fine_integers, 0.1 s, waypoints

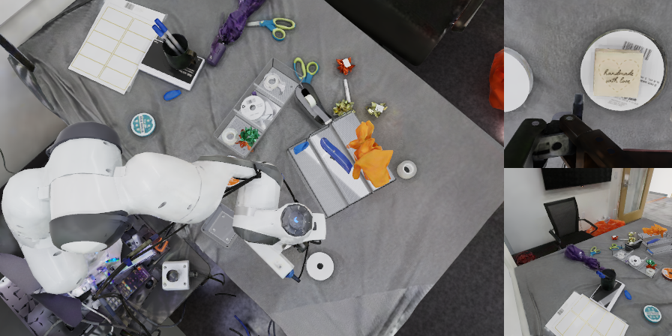R 402 -368 113, 0 0 -100, 4 100 0, 74. Camera 264 -367 1351, 17 16 -97, 70 -72 0
40191,-36832,11271,-564,-31380,43,7401

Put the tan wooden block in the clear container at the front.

40095,-37137,7589,-529,-31359,7,7383
